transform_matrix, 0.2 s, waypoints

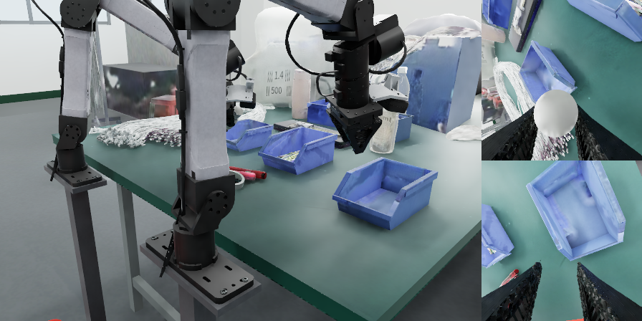R 349 -303 147, 33 8 -94, -45 -86 -23, 47. L 402 121 114, 63 18 -75, -58 -54 -61, 44. Camera -289 -683 357, 63 70 -33, 74 -67 0
right matrix: 0.827 -0.455 0.330 0.349 -0.504 -0.860 0.077 -0.303 0.249 -0.230 -0.941 0.147; gripper: 0.047
left matrix: 0.519 -0.576 0.631 0.402 -0.821 -0.541 0.181 0.121 0.237 -0.613 -0.754 0.114; gripper: 0.044

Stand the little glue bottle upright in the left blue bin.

right matrix: 0.827 -0.454 0.330 0.349 -0.503 -0.861 0.077 -0.303 0.249 -0.230 -0.941 0.146; gripper: 0.048
left matrix: 0.569 -0.401 0.718 0.428 -0.642 -0.763 0.082 0.128 0.515 -0.508 -0.691 0.129; gripper: 0.039
